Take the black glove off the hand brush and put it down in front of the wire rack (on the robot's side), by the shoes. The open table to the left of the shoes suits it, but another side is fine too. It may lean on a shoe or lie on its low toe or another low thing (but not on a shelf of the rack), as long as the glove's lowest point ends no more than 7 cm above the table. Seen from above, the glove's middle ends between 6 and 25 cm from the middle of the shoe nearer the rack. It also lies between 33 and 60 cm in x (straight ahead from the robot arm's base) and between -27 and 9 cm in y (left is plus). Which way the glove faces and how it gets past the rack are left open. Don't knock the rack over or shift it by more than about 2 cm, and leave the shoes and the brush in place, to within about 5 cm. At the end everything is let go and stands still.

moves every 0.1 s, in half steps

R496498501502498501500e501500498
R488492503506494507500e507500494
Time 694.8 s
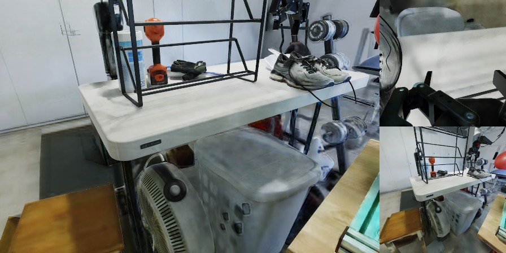C525 R577516456486597482412479457088e628422359

R476482509514488513500e515500485
R458468514522480521500e527500478
R442452514530472531500e543500467
R429436512537464542500e559502458
R422422510545460548500e576504451
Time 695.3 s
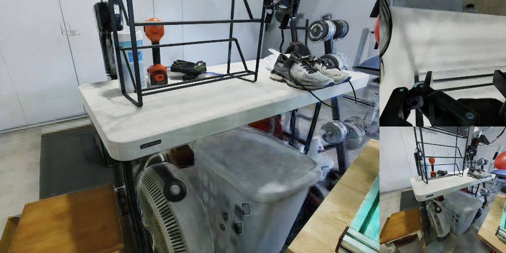C525 R567510461475597494423477441088e632422357

R419410506550456552500e590508451
R417400501555454555500e606514455
R417392494560452558500e619522464
R424390490563454559500e628530476
R432392486563456561500e637540492
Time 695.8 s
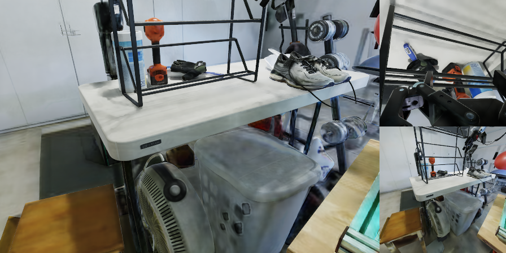C525 R551492465445582517450484415088e647424353

R443400481563460559500e642550510
R452414478560464558500e646560529
R462432475557470554500e643570549
R468454474554474549500e638580567
R473480472548480545500e628590584
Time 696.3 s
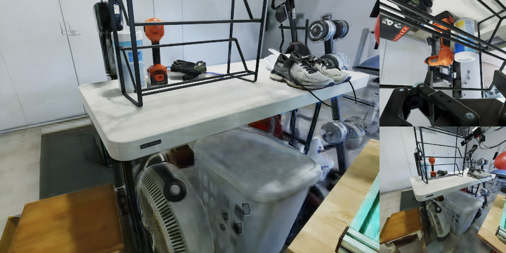C525 R543478466420552530468506405088e667433359

R474506468542484538500e615598598
R475530463536486531500e600604609
R475552457529488523500e585608615
R474568453524490518500e567610618
R473580447520492511500e552612618
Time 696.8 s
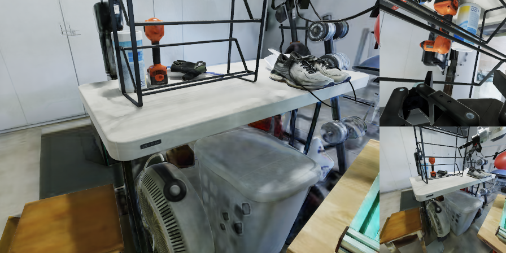C525 R538487461413535534471521406088e680446377

R471584442517490508500e539608614
R472582437513490502500e526604605
R475578443510490499500e516596593
R481568449510492497500e512586578
R486552458508494498500e509572562
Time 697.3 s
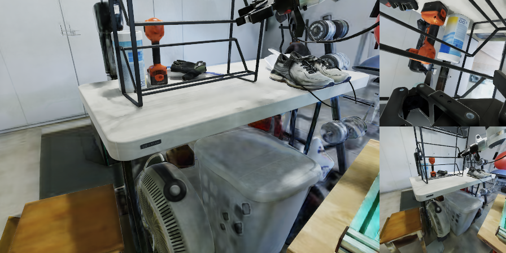C525 R533504451412534533476527407088e682459393

R492534471506494500500e508558543
R498518484e510542526
R501506496
hold
hold
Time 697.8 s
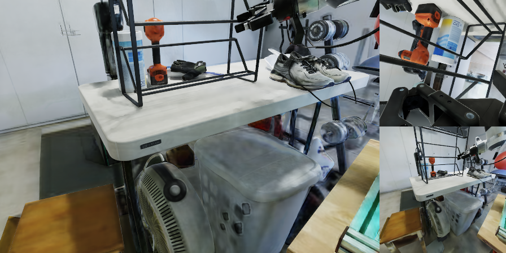C525 R532507448411534531478528406088e683464397

hold
hold
hold
hold
hold
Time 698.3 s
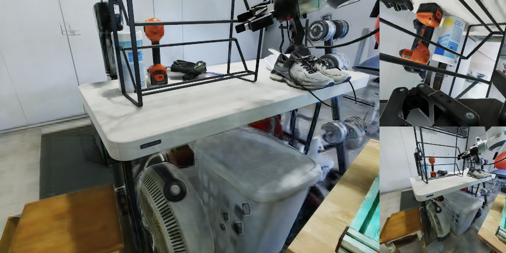C525 R532507448411533531478529407088e683465397

hold
hold
hold
hold
hold
R497526511505504496478
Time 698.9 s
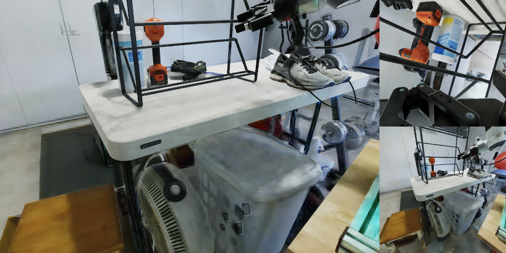C525 R532507448411533532478530407087e683467399

R492550523510508493478
R480570533516510491461
R469578538518510491471
R468560534515506496480
R464554548519506495470
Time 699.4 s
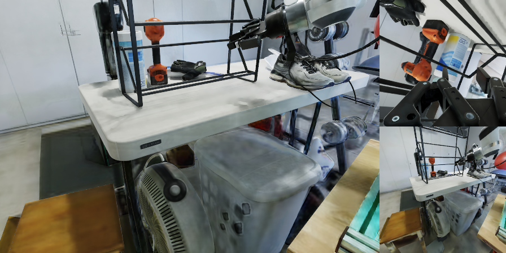C525 R530521452416537539476539411046e675474411

R464548562524506491480
R469540565526506490481
R460538572530504489470
R453534578535504486479
R458524572532502489480
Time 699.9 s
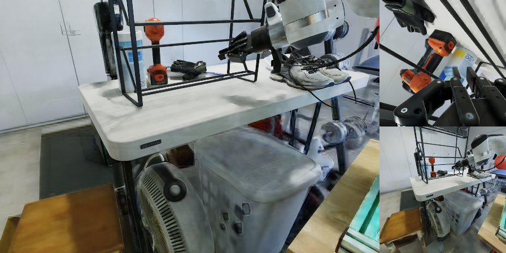C525 R524532461420538547478555419013e663481421

R454520580535502486489
R452514586541500484500e418496532
R464504577534500488500e435490521
R463502583537500485500
R464494593543500484500
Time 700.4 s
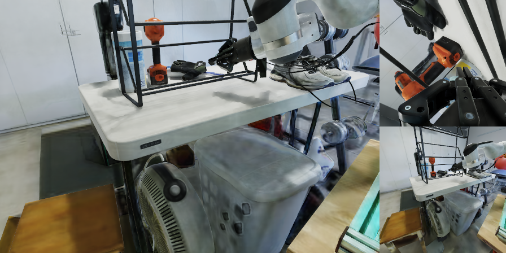C525 R516539471423536553486571431006e651484428

R475486580536500488494
R476482584537502485514
R480478583537504485500
R482474582538504487500
R487472579534504488494
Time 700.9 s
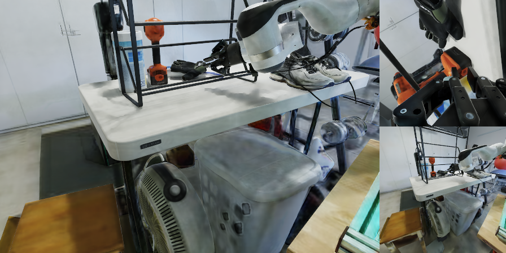C525 R512541482427533560493584446019e642485430

R493470571528504490486e462470498
R500470565525502493489
R502466558521502494500
R504466551520502496500
R502466545518502497500
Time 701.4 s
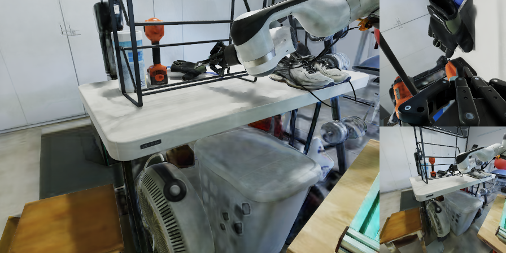C525 R513542490430531564497589454006e638485431

R499464542516502498500
R499464540516502498500
R498464538516502498500
R499464532515502500500
R499464527511500501500
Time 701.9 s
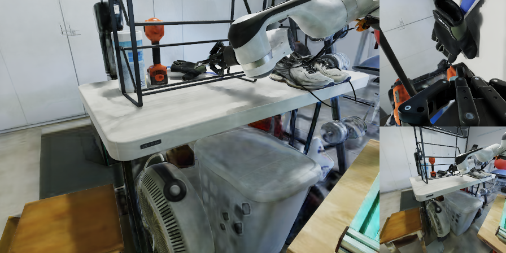C525 R513543493431530566499591458006e636485431

R498462523509500502500e490468493
R500462521509500502500
R500462521509500502500
R497462520507500502500
R499466517
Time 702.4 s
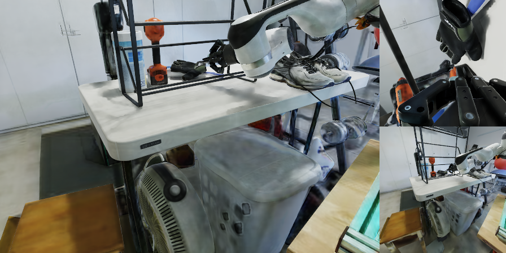C525 R513540495431528567500592462006e636484431

R499476511
R497488505
hold
R497506497
R498508499
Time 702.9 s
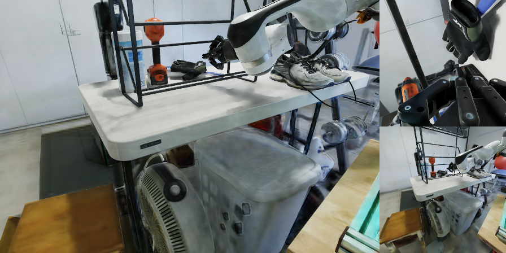C525 R513537496431527568499593462006e635480430

R499508498
R499504498
hold
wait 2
R501502512506500498500
R505504524509502495500
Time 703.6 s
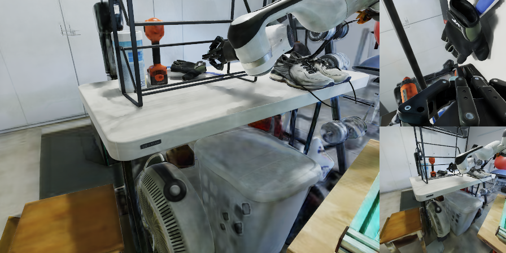C525 R513538496431527567499593462006e634480430

R506508536514504490500
R506512542517504487500
R504514545518506484500
R504512543518506484500
R506514542518506482505
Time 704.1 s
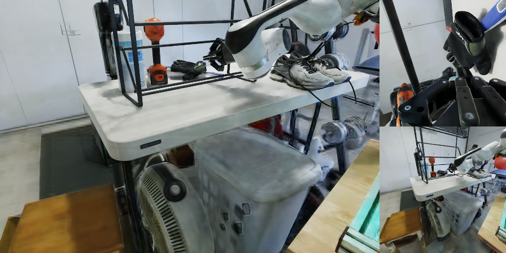C525 R514540502434526570505595469007e632481430

R506514544518506482505
R508516543518508482509
R510518541518508482505
R511520538516508483509
R511522538517508485506
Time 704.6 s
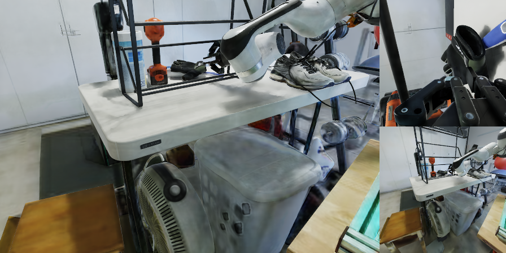C525 R515544509438527574512596476019e628482431

R510514528513508488506
R510514528513508488507e467506501
R509514524511508488506e467504501
R511514524511508488500
R509506518510506491500
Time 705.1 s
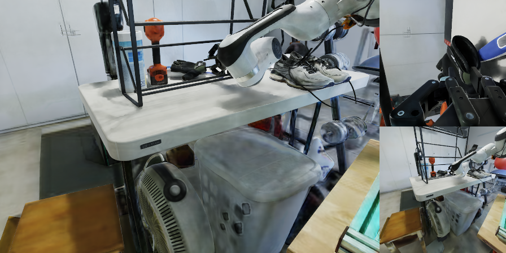C525 R516547513441527576517596479029e624484431

R509502518510506493507
R511502518510506491507
R512504520510506491500e474496497
R512508520511506488500e472496497
R509504516510506491500
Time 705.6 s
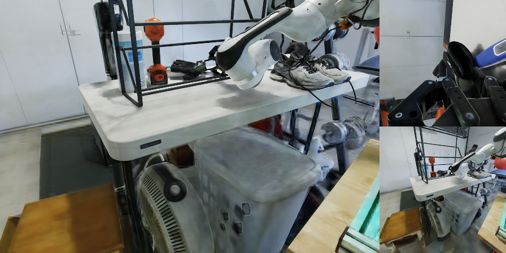C525 R517550516443527578520596482036e622484431

R505496511509504493500
R506492507505504496500
R505490505506504498500
R507492504506504498500
R507492502504504499500
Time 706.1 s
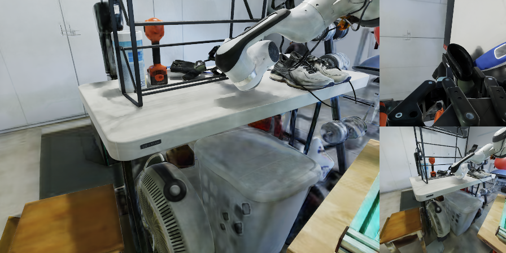C525 R517550516444526579521596483036e620484431

R505494503
R502496501
hold
hold
hold
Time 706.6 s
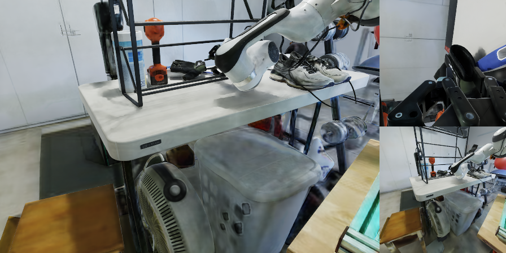C525 R517549517444525579521596485036e619484431

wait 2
R510502499499504496500
R516500499500506492500
R514496504502508491493
R509494508503506489493
R501496510506504490495e468480490
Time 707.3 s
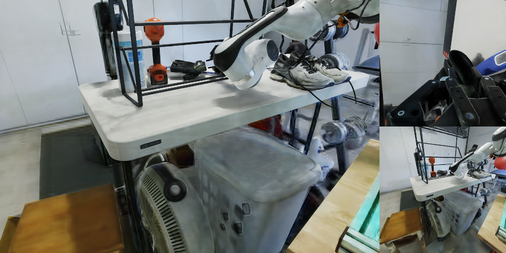C525 R519548518448526581524596484028e618482430

R496500514506504490500e464484490
R492502515504504493500
R491502513
R494502508
R500504506
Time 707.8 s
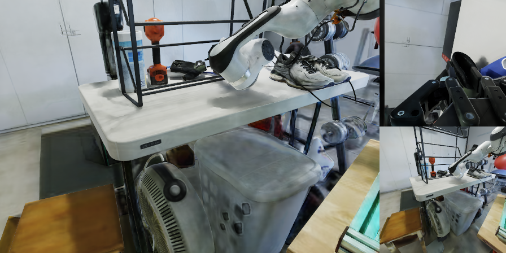C525 R518548520450526583528595487028e613480429

R503506503
R503506503
R502506501
R500506500
R498504501
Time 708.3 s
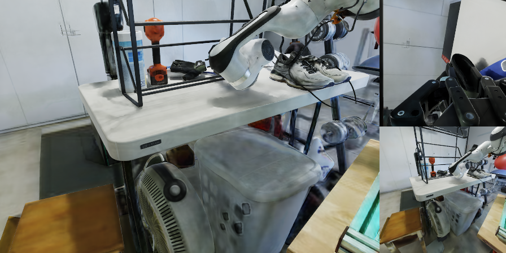C525 R518548520451526583527595486028e613481429

R498504499
R498504499
R498504499
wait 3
R495504504501500498500
R490504507
R487504512503500495500
R483504515503500495500
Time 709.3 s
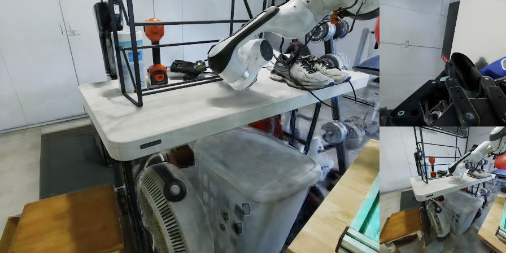C525 R517549520451526583528595486028e611481429

R484504517505500495500e469502494
R485504519504500493500e469502492
R488504516505500495500
R488500516
R488498516501498498500
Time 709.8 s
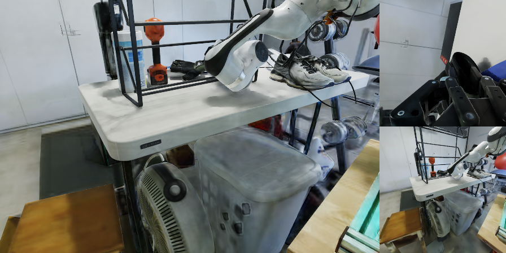C525 R515549523452526584530594488028e607482428

R488500518
R492502515e482500497
R489502512501498498500e484502496
R483502507503496497500
R480500504503494497500
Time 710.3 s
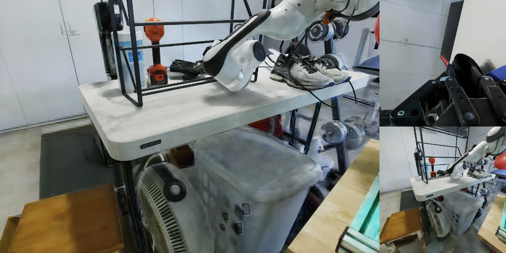C525 R513550524451526583532594489028e605482428

R479498500501492498500
R478498496501488498500
R477498494501486498500
R484498494502488499500
R485496492502488499500
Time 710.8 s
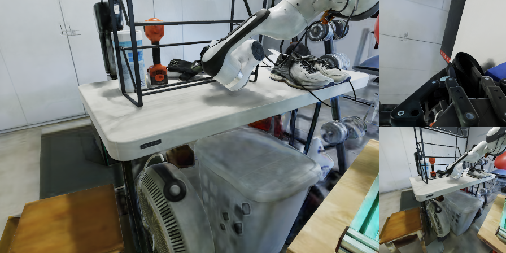C525 R509550524448527581533594490028e604482427

R485496492502486499500
R484498488502484499500
R489498491500488500500
R495500491500490500500
R497500490500492500500
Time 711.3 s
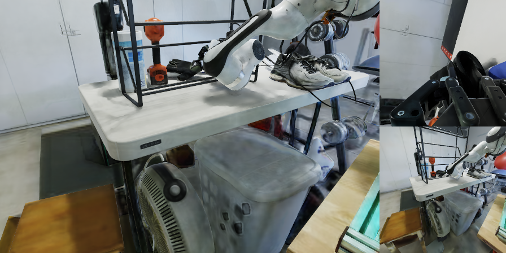C525 R507549524445527579534594492028e605482428

R497500490501494502500
R497500490501494502500
R497500490
R500502492
R503502495
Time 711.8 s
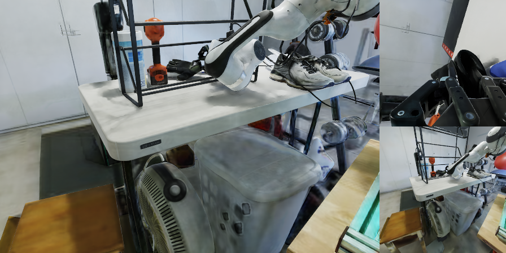C525 R507549523443526578533594493028e606482428

R503502497
hold
hold
R496500499
hold
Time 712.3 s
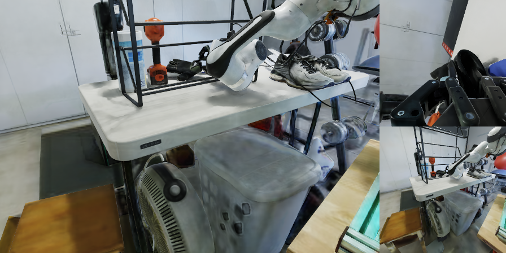C525 R507549522442526577533594493028e607482428

hold
hold
hold
hold
hold
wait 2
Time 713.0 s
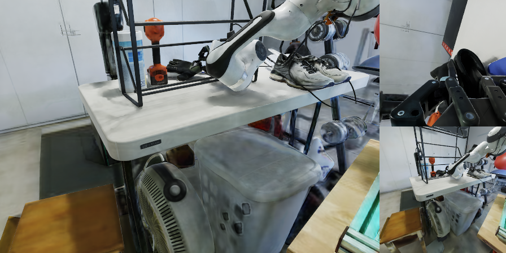C525 R507550522442526577533594493028e607482428

R496496501499500502480
R492494500497500505480
R491492498494500510475
R489492499491502513484
R493492498490502517494
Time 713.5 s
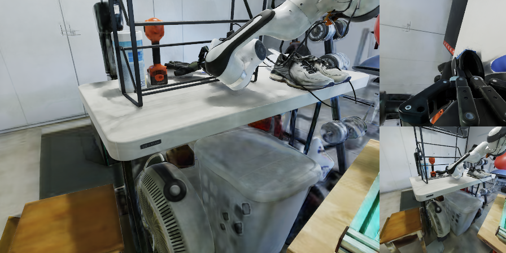C525 R506549521441526577530595491004e608482428

R495490497489502520500
R496488495489502520500
R500486492489502520500
R500488492492500515497
R500490492494500510497
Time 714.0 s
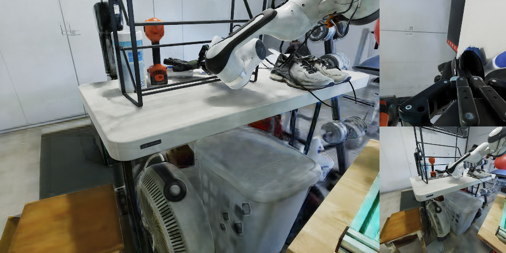C525 R505547522440525576521597485003e610484429

R502494491496500507497
R499496490
R499498490
R499498490
R502498491
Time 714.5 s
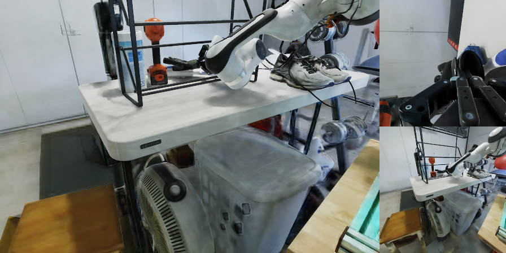C525 R505547521440524576518597483003e610484429

R502496493
R503496497
R504496499
R502494499
R502496499
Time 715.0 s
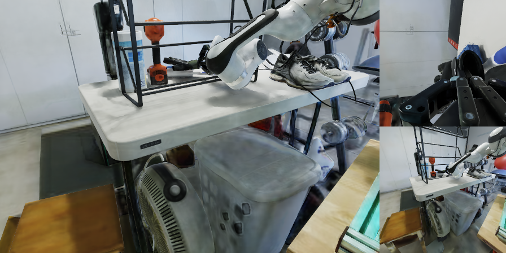C525 R505547520439524576518597483003e611484429

R499496498
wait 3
R506500492501498496497
R513504482502496493497
R523506471502494493497
R531508462502492491497
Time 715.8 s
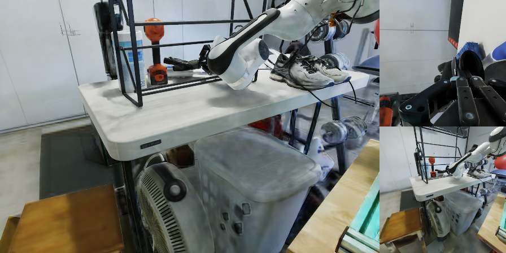C525 R506547518439524575519597484003e612482429

R534506457498492494497
R532500453496492499497
R524488454493492506497
R516478454491492511497
R511472457489492513497
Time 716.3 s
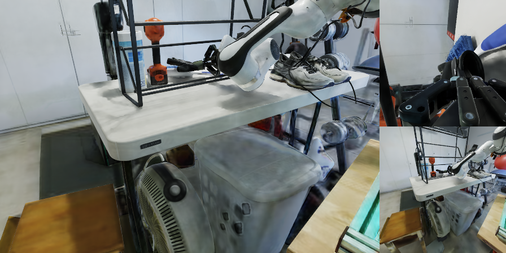C525 R510546510435524572517597483003e619479429

R506466461490494515497
R504464463489494513497
R504464463489496513497e541486497
R505470459487498512497e541484497
R506474457483498513497
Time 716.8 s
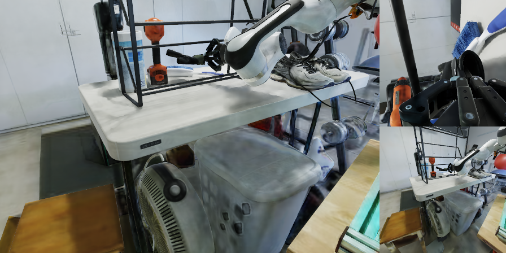C525 R510539503430522568508597477003e625476429

R511490451478500510497
R516500448473502508497
R524512439475502499497
R531514433476500490497
R548510428484498482497
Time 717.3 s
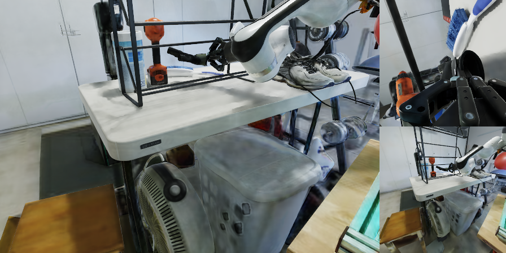C525 R513539493429528565505594465003e631471427

R562502426492494477497
R557500444496494480497
R567494450500492479497
R572488453503492480497
R568484454503490482497
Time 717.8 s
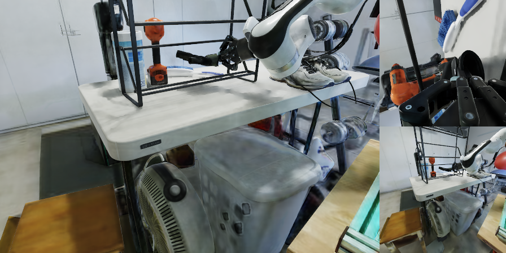C525 R523537483430534562515593466003e637460420

R574482452506488484497
R580482452508486485497
R583484456508486485497e582456444
R587490456507486488497e589468441
R590494458507486488497
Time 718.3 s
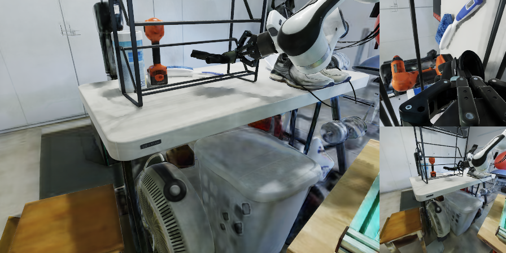C525 R538533475428535559522593472003e650452411

R590498458509486487497
R590504460511486487497
R590506460511488488497e598500435
R589508460509488489497e601508432
R587512463509488489497
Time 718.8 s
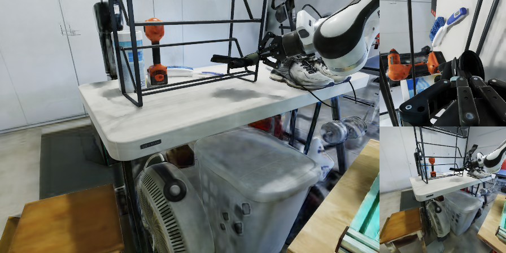C525 R555534466426537556529593477003e666450399

R586516465509488489497
R583520470510488491497
R577532478508490491497
R569542487506492492497
R557544494504494493497
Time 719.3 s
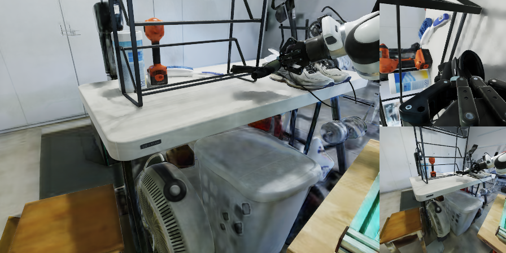C525 R571540460426541554537591481003e679451387

R540544503503494495497
R526538511503494495497
R517534516503494495497e522532510
R514530521503496497497e515528515
R511526524
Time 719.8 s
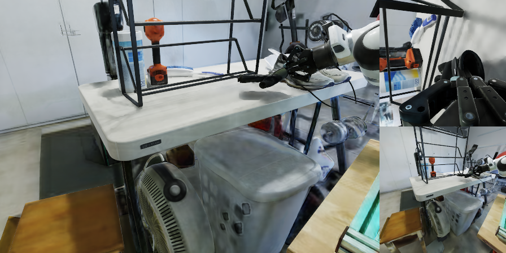C525 R577546459427544552541589481003e683454385

R508524527501498498497
R504522528
R504522530503496497497
R504524530
R504520528e504522522
